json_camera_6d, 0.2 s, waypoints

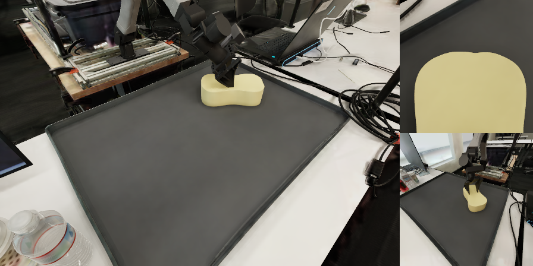R 107 -186 736, 73 46 50, 4 70 -71, 59. Camera 465, 0 -70 -72
{"arm": {"position": [0.107, -0.186, 0.736], "rotation": [0.678, -0.540, -0.499, 0.036, 0.702, -0.711], "gripper": 0.059}}

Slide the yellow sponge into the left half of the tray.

{"arm": {"position": [0.106, -0.191, 0.743], "rotation": [0.685, -0.526, -0.505, 0.055, 0.727, -0.684], "gripper": 0.054}}
